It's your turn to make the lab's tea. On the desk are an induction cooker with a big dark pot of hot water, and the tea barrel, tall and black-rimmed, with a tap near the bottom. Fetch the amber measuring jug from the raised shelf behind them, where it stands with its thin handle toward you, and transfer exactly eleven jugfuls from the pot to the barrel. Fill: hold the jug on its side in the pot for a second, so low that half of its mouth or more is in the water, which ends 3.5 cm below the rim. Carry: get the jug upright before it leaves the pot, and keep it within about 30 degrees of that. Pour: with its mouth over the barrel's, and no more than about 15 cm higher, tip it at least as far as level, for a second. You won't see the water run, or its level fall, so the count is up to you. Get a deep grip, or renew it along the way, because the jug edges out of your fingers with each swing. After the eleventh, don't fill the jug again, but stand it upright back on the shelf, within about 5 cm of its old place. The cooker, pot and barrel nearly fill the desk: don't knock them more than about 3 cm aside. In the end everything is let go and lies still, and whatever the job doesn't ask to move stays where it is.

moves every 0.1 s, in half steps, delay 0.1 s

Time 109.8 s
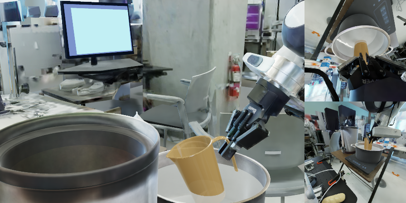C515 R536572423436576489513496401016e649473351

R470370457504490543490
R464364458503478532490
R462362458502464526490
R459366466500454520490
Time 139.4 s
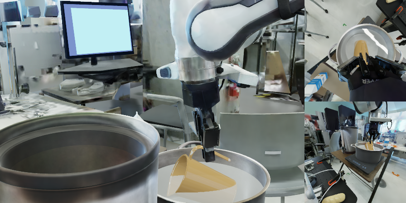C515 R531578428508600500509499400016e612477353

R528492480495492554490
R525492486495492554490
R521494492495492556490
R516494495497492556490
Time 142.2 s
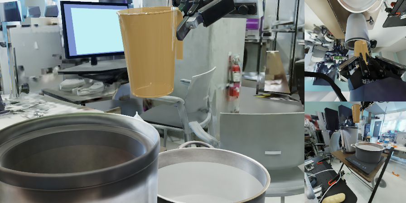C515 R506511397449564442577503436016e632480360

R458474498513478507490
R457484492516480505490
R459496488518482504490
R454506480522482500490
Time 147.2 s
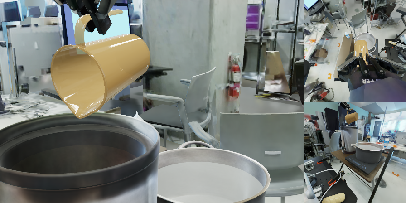C515 R484505372525574563585515449016e585469318

R543490554491524507490
R545496552489526507490
R553498561489528507490
R538502546489522507490
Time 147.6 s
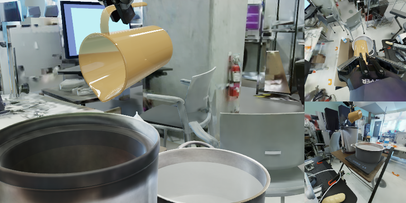C515 R492503382531575558579514440016e585469320

R540510548489522507490
R544516550489524507490
R551520559489526507490
R538518546491520509490
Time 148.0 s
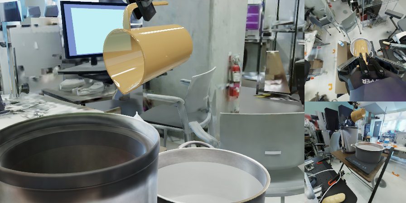C515 R499503391536577553572513432016e587470323

R538524548491522509490
R540530548491524509490
R545534556491528509490
R532530543493524509490
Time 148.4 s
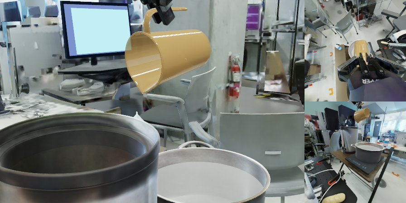C515 R507506399540578547565511425016e588470327

R525548536493524509490
R518568528491526509490
R516584528491528509490
R510568521493522509490
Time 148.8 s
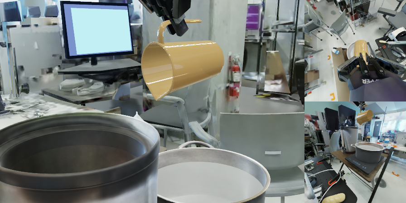C515 R512513405544580541557510418016e589472330

R506574521493520509490
R504580518493520509490
R506592519493520509490
R503576514495516510490
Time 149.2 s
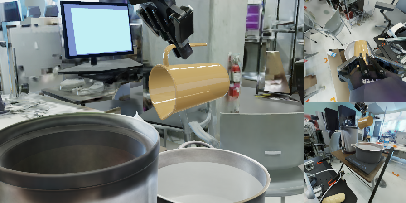C515 R514523408547581534550507414016e588475334

R506580517495518510490
R510582519495520510490
R514592521495522510490
R510574517497518508490
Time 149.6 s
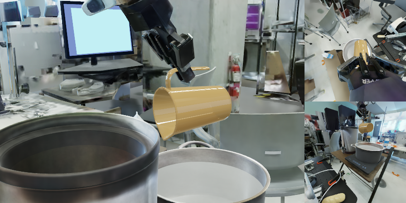C515 R516534412549583529544505410016e588478337

R516574524495520508490
R522574528495524510490
R527580535493528511490
R520564528495522510490
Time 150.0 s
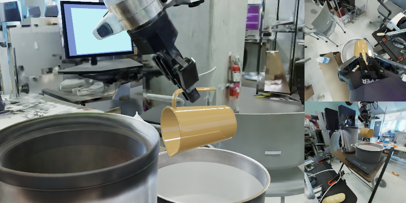C515 R520544416551583523536504407016e588481341

R517568530495522510490
R514574527495524510490
R515582532493528511490
R508566525495522512490
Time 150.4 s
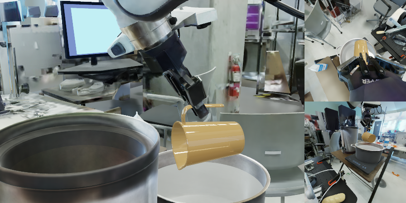C515 R525553420552584516527501404016e588485345

R504574522495522512490
R498580518495522512490
R497586516497522512490
R493574513497518510490
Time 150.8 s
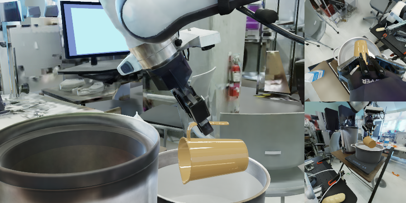C515 R528564424552585510520500402016e588489348

R493568509497516510490
R489560507497514510490
R489552505499514510490
R489546505499514510490
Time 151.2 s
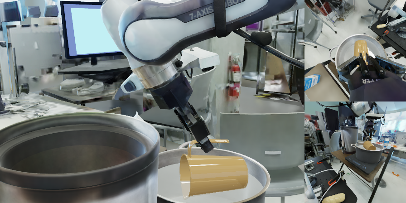C515 R528573425552585508517499401016e587493350

R489540505499514510490
R490536503499512510490
R490532503499512510490
R490530503499512510490
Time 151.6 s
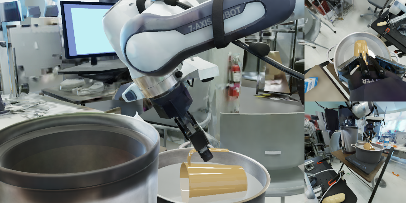C515 R528577425552585507515499401016e587495351

R490530503499510510490
R492530503499510510490
R492526503499510508490
R492520501499510508490
